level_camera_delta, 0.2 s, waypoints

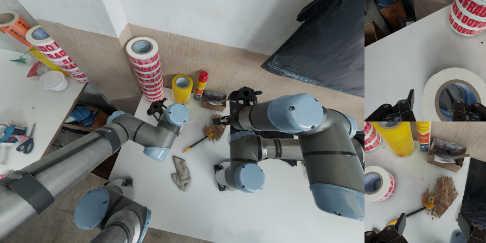R 225 481 208, -5 94 34, 99 0 15, 87. L -70 630 238, -26 94 23, 67 0 75, 55. Camera 751, 6 92 38, 100 -7 0

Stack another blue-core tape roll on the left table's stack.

R500500500500500500499 L517507492500500500499
